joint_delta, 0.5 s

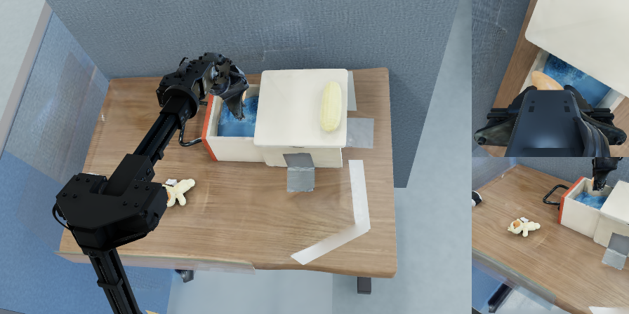R joints -4 26 -5 2 46 57, 439 -39 118, 38 -4 -93, -83 -46 -32, 32. Camera 12 -250 767, 42 26 -87, 15 -97 -21

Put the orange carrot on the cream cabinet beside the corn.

R495493501500502495485
